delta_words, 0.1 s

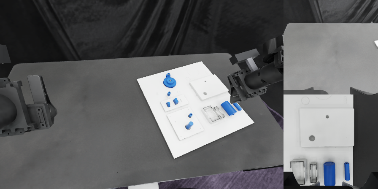R 394 447 275, -7 95 29, 94 -3 35, 46. L -233 304 135, -11 68 72, 99 1 15, 74. Camera 536, 3 84 54, 100 -4 0

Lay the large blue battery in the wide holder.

R left 1 down 25 near 6 tipnear 3 ccw 2 tipleft 1 open 1 L right 0 tipaway 0
